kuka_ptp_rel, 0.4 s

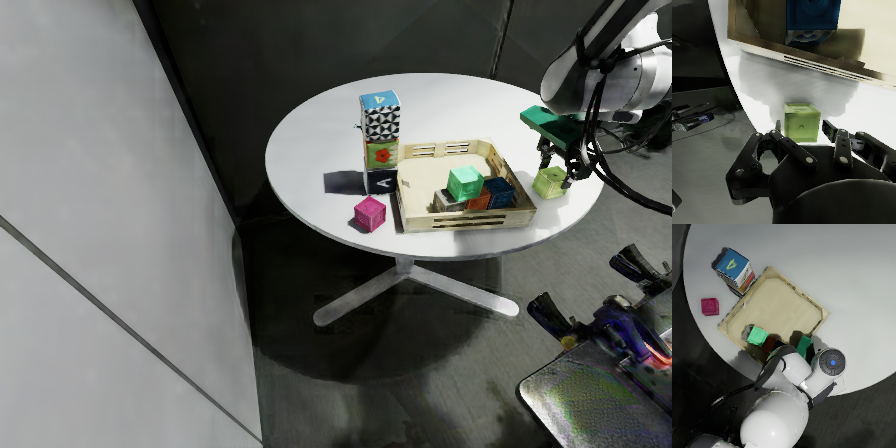R joints 0 35 -15 -127 22 159 70, 508 -164 41, -1 -1 -100, 98 -20 -1, 75. Camera 139 542 568, 66 -24 -71, -42 -90 -9

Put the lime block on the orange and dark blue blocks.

PTP_REL {A1 -0.30, A2 -0.17, A3 0.25, A4 -0.15, A5 -0.39, A6 0.06, A7 0.23}
GRIP(73.8)
